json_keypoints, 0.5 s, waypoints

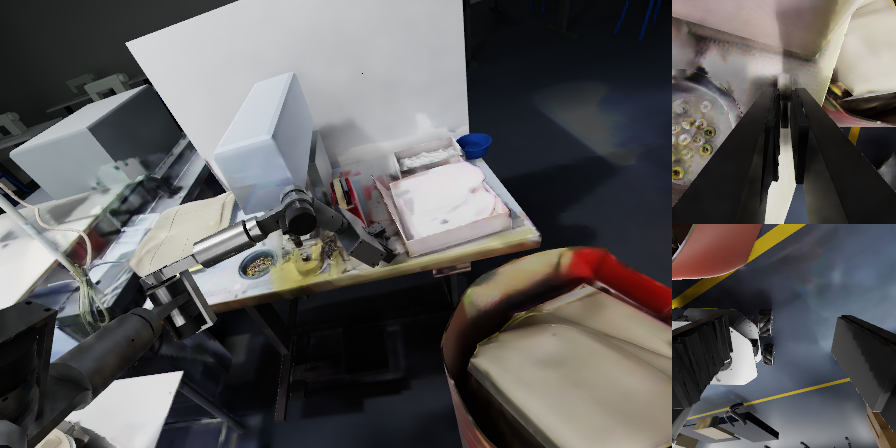R 501 -442 17, -21 2 -98, 0 -100 -2, 72. L 804 291 17, 37 -34 -86, -68 -73 0, 7. Base. Head 30 44. Camera 329 20 590, 61 50 -62, 42 -86 -28
{"right": {"points": [525.8, -444.9, 134.8, 500.8, -396.2, 18.6, 501.0, -487.9, 16.3]}, "left": {"points": [759.8, 332.1, 120.9, 794.4, 280.8, 17.2, 813.1, 300.8, 17.1]}, "base": [0.0, 0.0, 0.000], "head": [0.524, 0.769]}

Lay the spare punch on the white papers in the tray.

{"right": {"points": [525.7, -444.9, 134.6, 500.7, -396.2, 18.4, 501.0, -487.9, 16.1]}, "left": {"points": [758.5, 329.6, 130.4, 794.5, 280.6, 26.3, 809.8, 296.9, 26.3]}, "head": [0.522, 0.767]}
